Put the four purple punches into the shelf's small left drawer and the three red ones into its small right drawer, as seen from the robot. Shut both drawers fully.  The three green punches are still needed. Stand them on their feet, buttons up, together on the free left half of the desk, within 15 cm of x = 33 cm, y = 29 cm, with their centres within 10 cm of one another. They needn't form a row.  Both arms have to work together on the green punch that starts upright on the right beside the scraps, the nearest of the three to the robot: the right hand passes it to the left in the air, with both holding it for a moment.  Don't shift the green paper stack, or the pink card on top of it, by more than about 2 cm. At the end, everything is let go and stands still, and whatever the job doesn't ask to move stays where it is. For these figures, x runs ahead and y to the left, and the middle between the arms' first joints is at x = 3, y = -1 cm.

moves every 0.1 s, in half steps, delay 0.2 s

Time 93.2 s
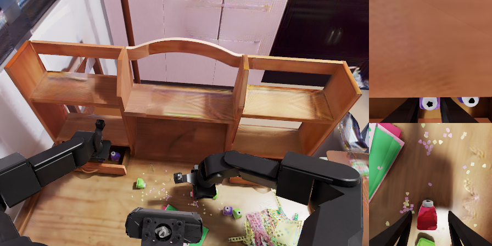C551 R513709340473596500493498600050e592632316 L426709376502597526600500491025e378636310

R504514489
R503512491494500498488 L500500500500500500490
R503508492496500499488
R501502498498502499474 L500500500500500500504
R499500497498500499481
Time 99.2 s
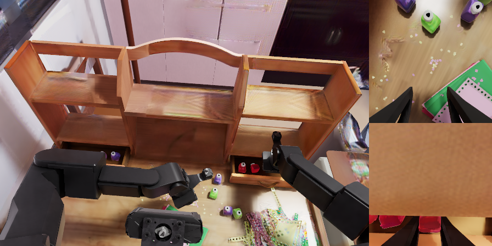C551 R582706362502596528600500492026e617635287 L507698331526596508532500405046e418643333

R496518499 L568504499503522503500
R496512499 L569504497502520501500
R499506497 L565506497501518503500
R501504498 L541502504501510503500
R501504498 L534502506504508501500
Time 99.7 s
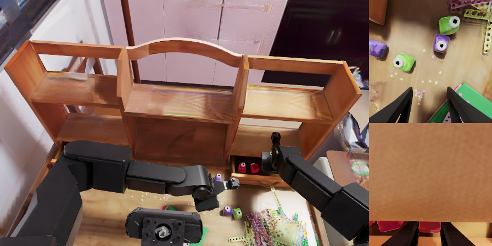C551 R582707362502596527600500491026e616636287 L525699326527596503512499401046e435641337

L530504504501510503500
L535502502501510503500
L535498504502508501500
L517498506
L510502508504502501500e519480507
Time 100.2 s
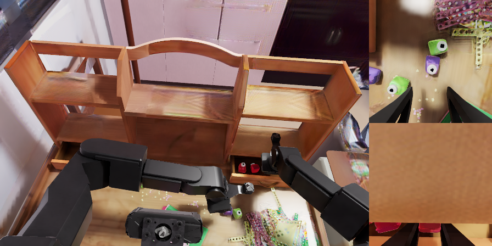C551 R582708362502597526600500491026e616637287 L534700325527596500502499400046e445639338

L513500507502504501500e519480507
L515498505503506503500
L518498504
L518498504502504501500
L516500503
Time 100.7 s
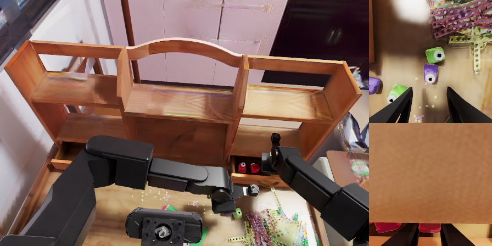C551 R582708362502597526600500491026e616637287 L537700324527596499498500400046e449638339

L511498506
L504498506
L502498507
L502498507
L502498507
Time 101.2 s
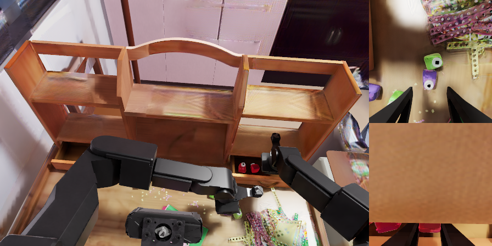C551 R582708362502597526600500491026e616637287 L540700324527596499497500400046e451637338

L502498505
hold
hold
hold
hold
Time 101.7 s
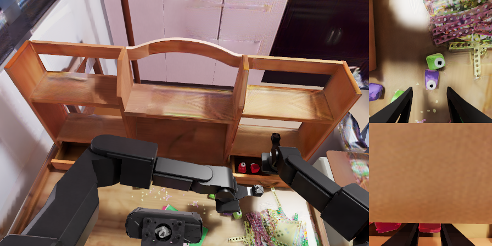C551 R582708362502597526600500491026e616637287 L540700325526596500497501400046e452637339

R498500499500500500514 L501516498499510502500
R500500500500500500510 L500532494499518502500
R501478504503498499507 L497546501499508502500
R501454509504500499500 L496552505
R506432502511500500500 L497552503
R508414496515498499500 L498552495499500502500
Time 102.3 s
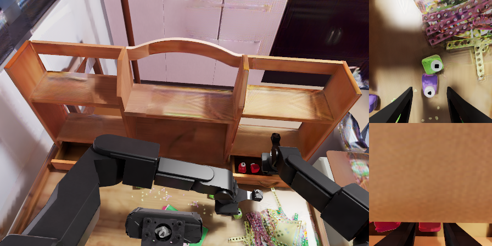C551 R582708361503597525600500491035e617636286 L540705325526596497488500401046e453637338

R521434469518498498500 L500532494
R524460451520496498500 L499516496e497522490
R521488429517496500465 L499506496e494520492
R520504420513498498465 L501506492
R513502426516498502480 L501498498498500499493
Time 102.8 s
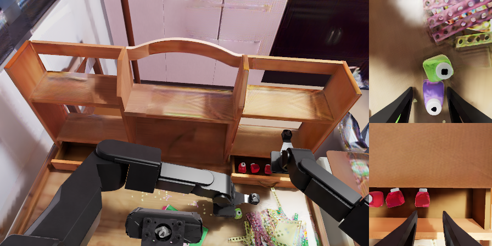C551 R587696357504592539600499491027e623631277 L540713325525597498488501401046e454640337

R514496437521496501500e523482423 L501492498501500498493
R512524449518498498500e512502443 L500494500500498500474
R503546469520498498500 L498494499500500500479
R496548488517498500500 L503478503501500496490
R499546496511500500500 L506460506504500495493
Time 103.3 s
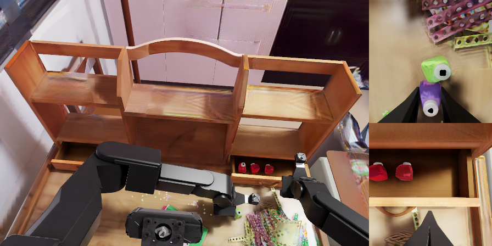C551 R592701343505583555600500491000e628629261 L540713325525597497488500401026e454641337

R504526501 L508434503504500495493
R504510499 L503418503503500497493
R505498521 L502430501e482482509
R506498543 L500448500e483490507
R508494567 L497474497
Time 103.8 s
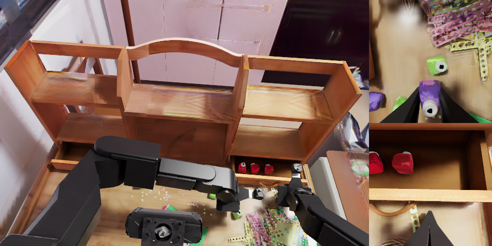C551 R591708342505579561600500492000e626634260 L541702326525597500489503401025e454637338

R510484580507502498500 L494488498
R512486581505502498500 L494492500498500499490
R512486574 L492492499
R510486555 L493492502
R509486546e490510518 L493492502499500497504e494486506
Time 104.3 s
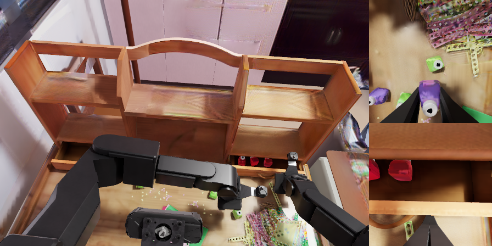C551 R592709355504580560600500492000e623638266 L542698325526597499488502401025e453636339

R509486541e490510516 L496492501e495486507
R508486543506502502500 L490494503502502501490
R509484535 L491500497
R508482532 L491500495499500502504
R508482531 L493500495
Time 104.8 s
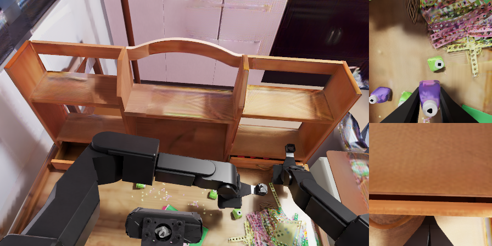C551 R592710363504580560600501493000e621641271 L541696325527596499489502401025e453635339

R509482529 L498500495498502499490
R507482528 L497502497
R508482531 L496502499499498502504
R507482528
R507482522 L501500496498502499490
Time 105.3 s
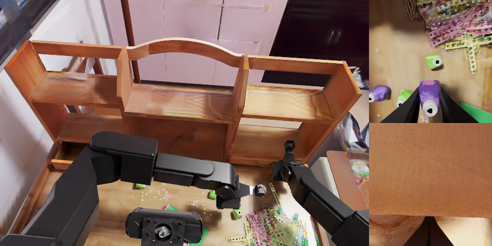C551 R593710366504580560600501492000e620642273 L541696325526596498489501401025e452634339

R508482520 Le505490504
R508482520 L499500502499498502504e505490504
R508482520 L500498506
R508482520 L505496504501500498490
R508482520 L503498503
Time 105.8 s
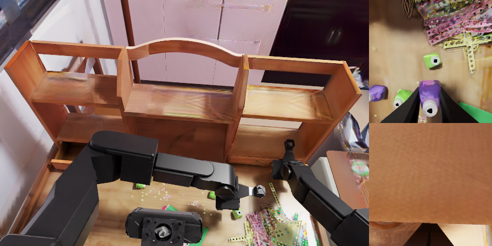C551 R593710366504580560600501492000e620642273 L540697324526597497489500401025e452634340

R508482520 L501498503500500500504
R508482520
R508482520 L502498501500500500490
R508482520
R508482520 L501500498500500500504
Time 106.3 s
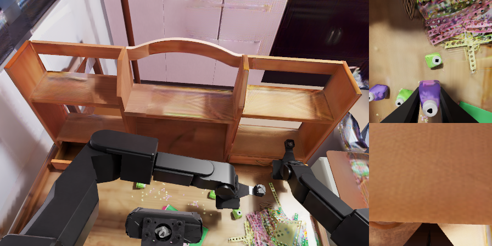C551 R593710366504580560600501492000e620642273 L540697325526597498489501401025e452633340

R508482520
R508482520 L501500498500500500490
R508482520
R507474505505502498500 L482500504500494500504
R506464489505502498500 L462498510500488500500
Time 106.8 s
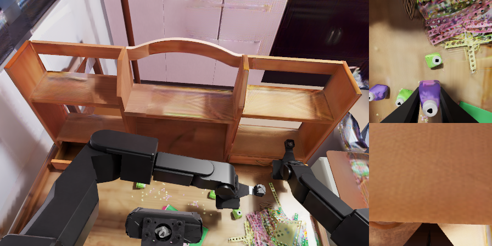C551 R593710366504580560600501492000e620642273 L540697325526597498489501401025e451633340

R509450474505500498500 L440500515500482500490
R515440463507498498500 L426502518500478500490
R522448457 L427498514498480499504
R518454455 L430500507496480499500
R519450460 L429500509498478499490
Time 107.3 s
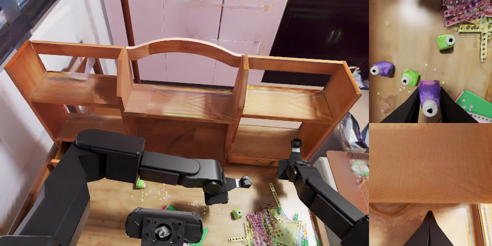C551 R596702362507578562600499491000e623637268 L529696329525597502503501400025e441633340

R523448459 L426500510498480499490
R519454464 L428500511499480497504
R511462468 L428500512499478497500
R499478478 L426500510498478499490
R496488488 L428500511500478500490
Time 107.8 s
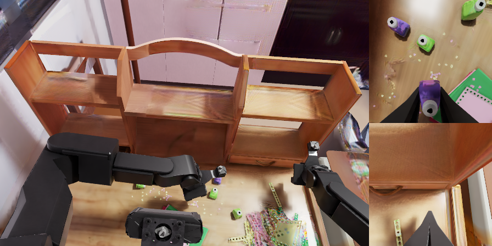C551 R603693354507578563599499490000e628628260 L512696334525597507523501403025e424634338

R492496493 L430498511501478498504
R492496493497498501500 L429500509499478497500
R492496493 L428500511498478499490
R491494495 L428500512498478499490
R491494495 L430498513500478500504
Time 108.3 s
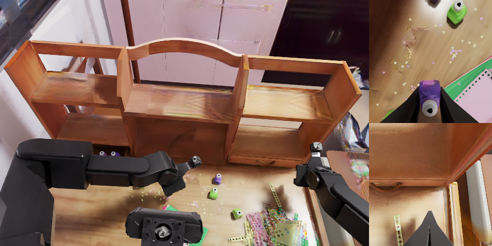C551 R603692352507578562600499490000e629626258 L495695339523597512543501410025e408634333

R491494495 L426500512500476500500
R498496495 L428502511498478499490
R501496496 L428502511498478499490
L428500512498476499504
L426500510498476499500
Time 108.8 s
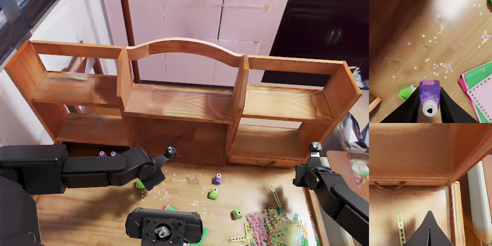C551 R602691351506578562600500491000e629625258 L478694345520597517560502420025e394632326

L426500512498476499490
L426502510498478499490
L428500512500476500504
L426502512498476499500
L429502515500476500490
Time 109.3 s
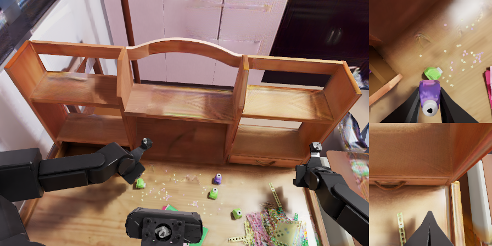C551 R602691351506578562600500492000e630625258 L461694350517596520575501434025e382629318

L423504519499474502490
L428504523497476501504
L423506532499474502500e469500461
L422508540499472502490e476504466
L425512539497472501490
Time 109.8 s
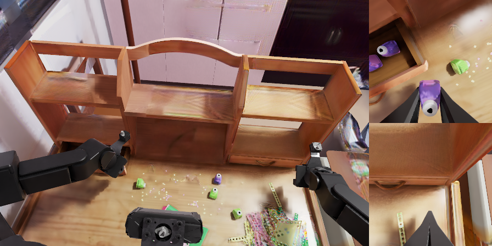C551 R602691351506578562600500491000e630625258 L446692354514596523586500449025e374625311

L425508543499472504504
L426508546501472504500
L428508547499472502500
L427506550499472502490
L424504552501472503490
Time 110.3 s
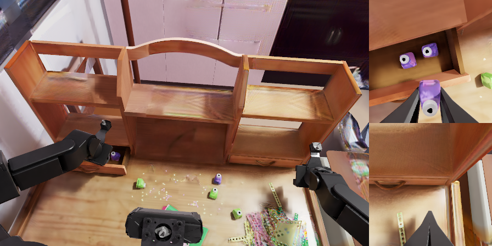C551 R602691351506578562600500491000e630625258 L432693364509596525595499468025e371625307

L425506550499472502504
L438520544499476502500
L451532538501482503500
L474526518499490502490
L491532501e507526498
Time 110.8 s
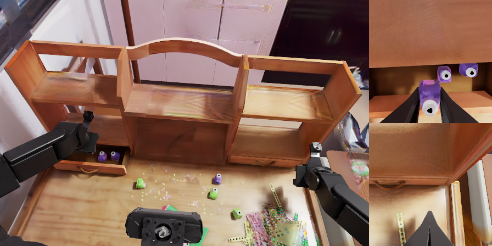C551 R602691351506578562600500491000e630625258 L417696376503596526599500487025e371626306

L496540494498498499504e506528494
L494548492
L492534493
L491528495497498501490
L493528495
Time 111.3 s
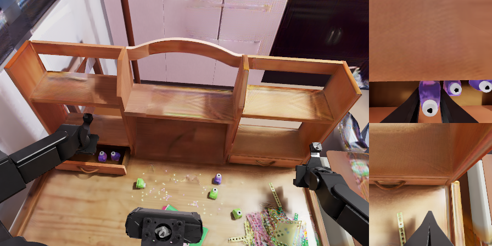C551 R602691351506578562600500491000e630625258 L416702377503596527600500490025e372629307

L493528495497500501504
L494528494
L491528495
L494528494497498503490
L496522494
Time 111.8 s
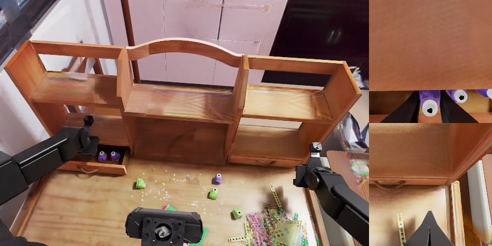C551 R602691351506578562600500491000e630625258 L416706378503596527599499490025e373631307

L496516492497498501504
L492514493
L491512490499500502490
L492512493
L491512490497500501504
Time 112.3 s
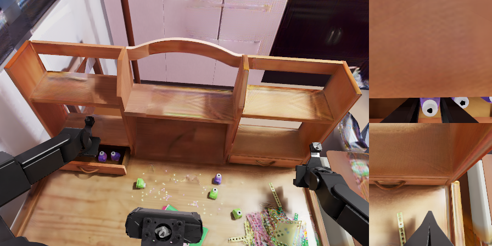C551 R602691351506578562600500491000e630625258 L416707378503596527600499491025e374632308

L494508494
L492504497499498502490
L496502499
L498502499500500500504
hold
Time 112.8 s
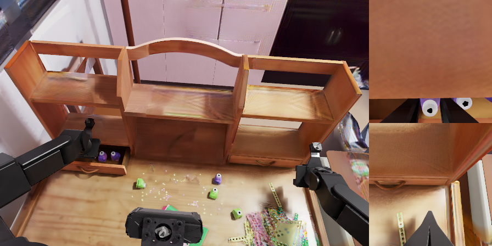C551 R602691351506578562600500491000e630625258 L416709377503596526600499491025e374633307

L498500499500500500514
L498500499500500500510
L497498501500500500507
hold
hold
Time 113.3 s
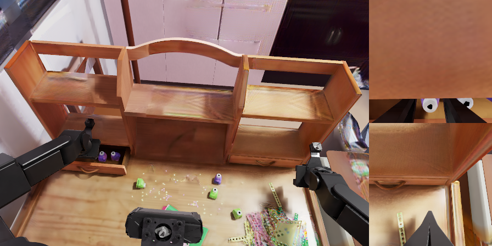C551 R602691351506578562600500491000e630625258 L416709377503596526600499491034e374632307

hold
L498472506504500501500
L496446511506500502500
L506418508506504500516
L521400505507508498516
L544426484505518498510
L561458466505528498500
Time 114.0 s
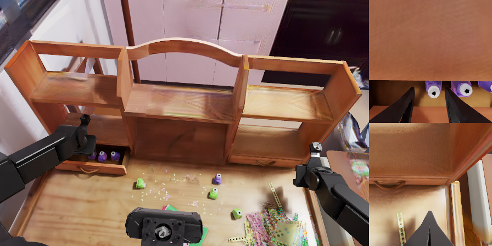C551 R602691351506578562600500491000e630625258 L414699377501597526600501491048e371629306

L569482448499532497500
L568492439496532499500
L546494461498522499500e498508493
L546494461498522499500e500510494
L554496456501524498500
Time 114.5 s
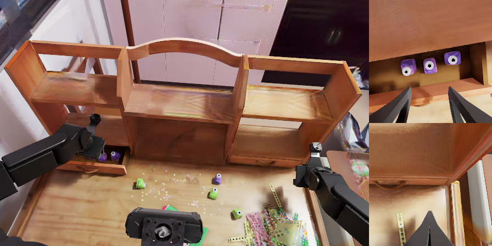C551 R602691351506578562600500491000e630625258 L425693369507596526596501472049e369625305

L573492450501532496500
L574494446499534497500
L575500450498534499500
L585500458499536497500
L594498470499536496500
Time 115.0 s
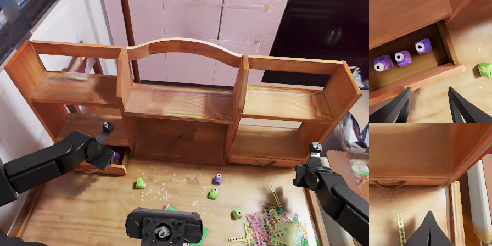C551 R602691351506578562600500491000e630625258 L435692360511597524588501453049e370627305

L590498479501534496500
L588494491503534497500
L587496495501532498500
L585498500503530499500
L581500505503530499500
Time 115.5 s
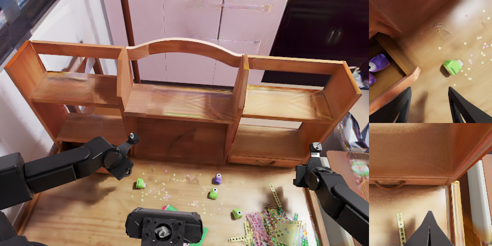C551 R602691351506578562600500491000e630625258 L454694353518597518572500430049e377631312

L575504503500528500500
L574504507502526501500
L576502506502528501500
L578502507502528501500
L578502508503528499500
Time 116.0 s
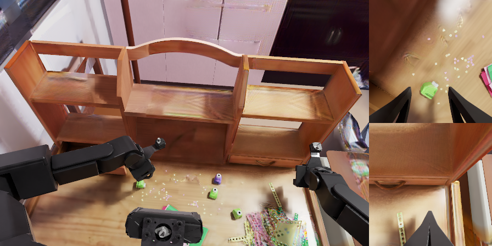C551 R602691351506578562600500491000e630625258 L473695352523597513551499414049e389634321

L576502506502528501500
L574502507502526501500
L578502508503528499500
L576502508502528501500
L574502507502526501500
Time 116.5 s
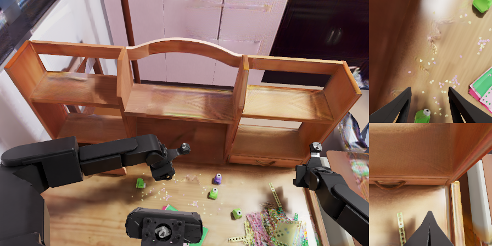C551 R602691351506578562600500491000e630625258 L490697352525597506528499404049e403635330

L576502508502526501500
L576504506502526501500
L578502508502526501500
L576502508502526501500
L575502510504526501500
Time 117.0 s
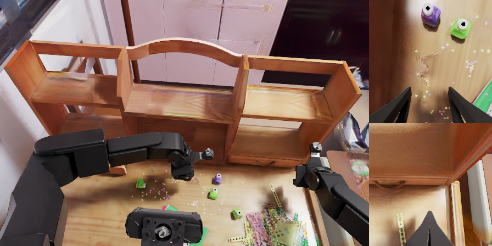C551 R602691351506578562600500491000e630625258 L508699352526596500503499400049e420634337

L569502508502524501500
L547500510504514501500
L536500511504510501500e544498503
L534500506502514501500e542498502
L541500504500512500500
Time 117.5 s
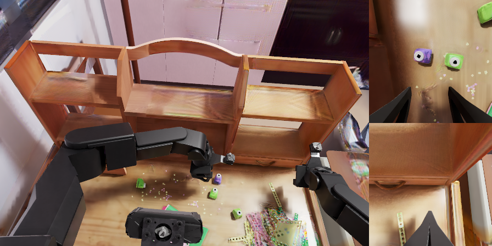C551 R602691351506578562600500491000e630625258 L523700352526596495483499401049e437632341

L544494501503512499500
L528492506504506499500
L518492509503504499500
L519494507502506501500
L523494506504508501500
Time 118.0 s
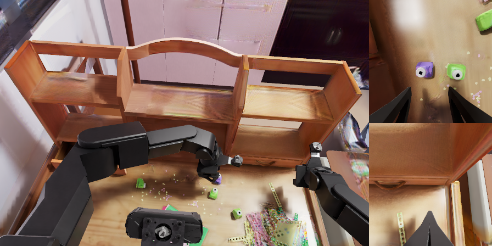C551 R602691351506578562600500491000e630625258 L529701352525596492475499403049e445632341

L527492501504508499500
L523494502503508499500
L520496503502508501500
L515494505
L512492502
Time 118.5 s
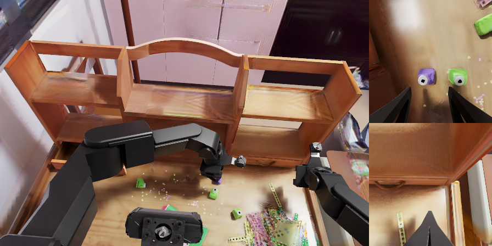C551 R602691351506578562600500491000e630625258 L532701352525596490470498405049e449631341

L508494501
L506494502
L506494500
L506494500
L508494501
L507496498
L503498499
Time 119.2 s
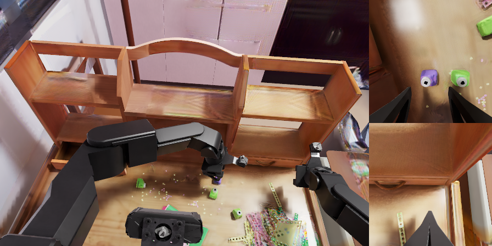C551 R602691351506578562600500491000e630625258 L534701353525596491469499405049e451631341

hold
hold
L497516501
L496534499
L497548497
L499558491
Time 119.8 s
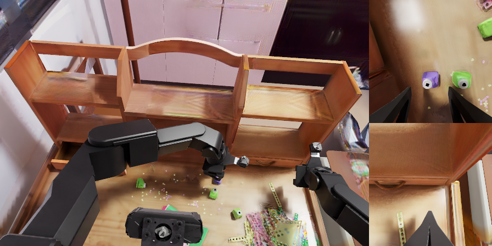C551 R602691351506578562600500491000e630625258 L534701354525596493468501405049e452631341

L501558490
L500552494
L499532497
L498516495
L501508492
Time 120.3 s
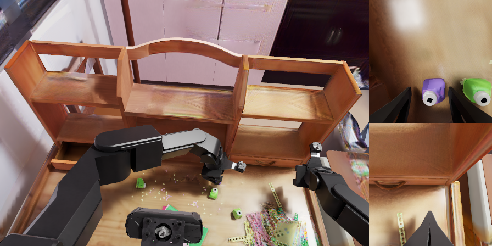C551 R602691351506578562600500491000e630625258 L534711354525597493468501405049e455634339

L501508492
L501504490498500499493
L501500492498500499493
L501498490498500499474
L500498494498500499479
L506480496499502497490
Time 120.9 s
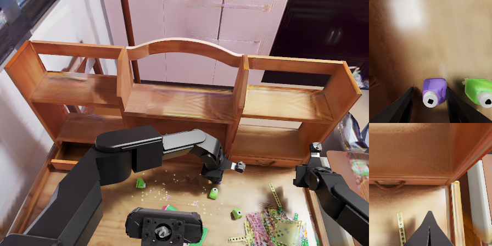C551 R602691351506578562600500491000e630625258 L534712355524597493468501405037e455634339

L508462501501502496493
L509440499502502494493
L504418506502500494493e471480511
L497428501499500497490e471484509
L500446489493500495490
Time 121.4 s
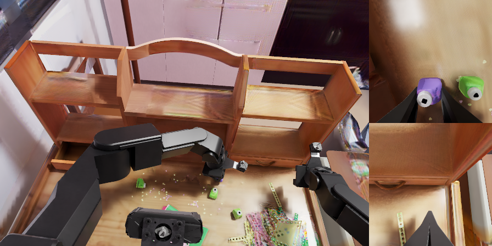C551 R602691351506578562600500491000e630625258 L534706354523597494468502405029e454633340

L501470490
L501482498
L499488504
L499490504
L499490504
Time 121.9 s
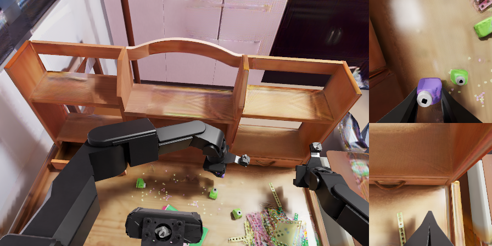C551 R602691351506578562600500491000e630625258 L534698353524597492467500405029e451630341

L499490504
L499492502
L500494500
hold
hold
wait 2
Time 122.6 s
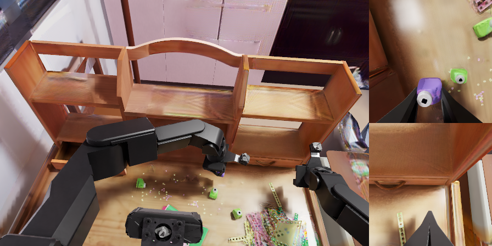C551 R602691351506578562600500491000e630625258 L534697353525597492468500405029e449630341

R481504489499496502540 L481498500500492500490
R461508478499492502540 L460498500500484500490
R439514463500488500537 L437502497500480500490
R429522454500484500517 L431506490497478501490
R423520454499482502505 L434508477496480499490
R426516457499486502500 L438506478497480497490
R426516459499486502500 L435504481498480499490
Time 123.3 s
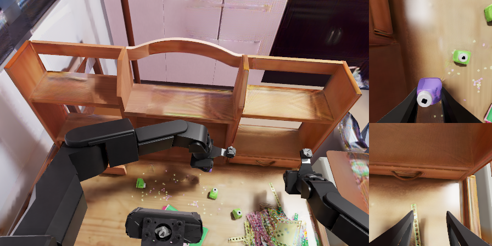C551 R592692346501577564600500498045e629626257 L521695356525597498486502401029e435632341

R420518457501484503500 L434506483498478499490
R414520457501484504500 L436504482499478497490
R412522454498484506500 L436506484498478499490
R414518457501484504500 L435506485496478499490
R418518456501484504500 L435504485498478499490
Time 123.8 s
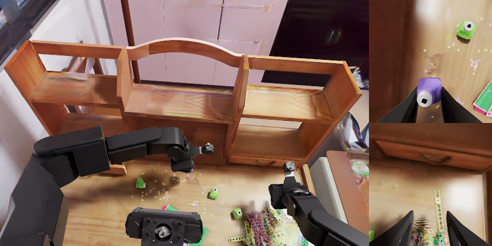C551 R576695336495576565600498509045e628630257 L502695355525597504511501401029e415635335

R414518455498484506500e482550498 L431506486498478499490
R418516456501484504500e480552497 L433506485498478499490
R416518455499486508500 L434506487498476499490e441494468
R421514459501486504500 L434506487498478499490e443492469
R427514461501488504500 L433506487499480502490
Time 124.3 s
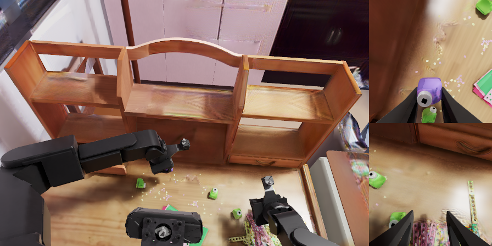C551 R561697328488575566598498520045e625638257 L487694355525596509532501405029e400636328

R431514461497488508500 L433510485497478501490
R456510474498492506500 L434510483496478499490
R479504488 L434504489499476497490
R489502494 L431504490498476499490
R489502494 L434506487498476499490
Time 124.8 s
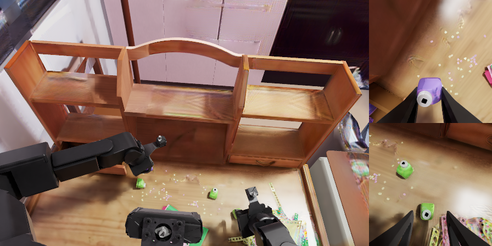C551 R550700322482574565596499527045e622645259 L469693355522597515551501414029e386633320

R489502494 L434506489498476499490
R489502494 L434508487498476499490
R491502497 L432508495497474501490
R492500497 L434508496496476501490
R496500499 L433506508498474499490
